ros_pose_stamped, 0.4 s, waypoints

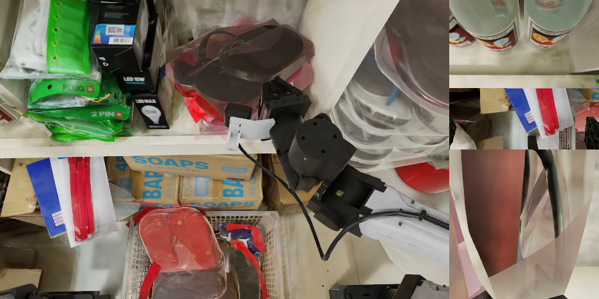R 374 -89 632, 97 23 -4, 5 -4 100, 22. L 277 416 639, 47 -1 -88, -1 -100 1, 94. Camera 58 -2 1060, 40 -2 -92, -2 -100 1
right_pose: {position: {x: 0.3743, y: -0.0890, z: 0.6325}, orientation: {x: 0.463, y: 0.553, z: 0.555, w: 0.415}}
right_gripper: {position: 0.0224}
left_pose: {position: {x: 0.2769, y: 0.4164, z: 0.6393}, orientation: {x: 0.970, y: -0.005, z: 0.243, w: 0.004}}
left_gripper: {position: 0.0940}

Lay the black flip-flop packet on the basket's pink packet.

right_pose: {position: {x: 0.3763, y: -0.0910, z: 0.6185}, orientation: {x: 0.469, y: 0.568, z: 0.534, w: 0.415}}
right_gripper: {position: 0.0000}
left_pose: {position: {x: 0.2768, y: 0.4165, z: 0.6394}, orientation: {x: 0.970, y: -0.004, z: 0.243, w: 0.005}}
